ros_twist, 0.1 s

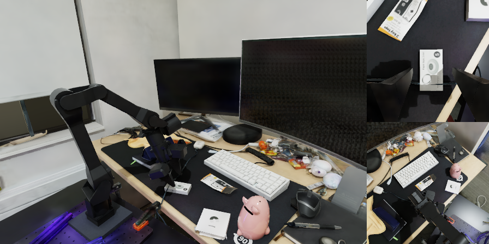R 235 -123 53, 14 -38 -92, -95 -31 -2, 68. Camera -295 -565 508, 75 56 -33, 58 -81 -5

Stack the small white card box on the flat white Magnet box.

twist: {linear: {x: 0.004, y: -0.001, z: -0.082}, angular: {x: -0.01, y: -0.04, z: -0.06}}
gripper: {position: 0.069}
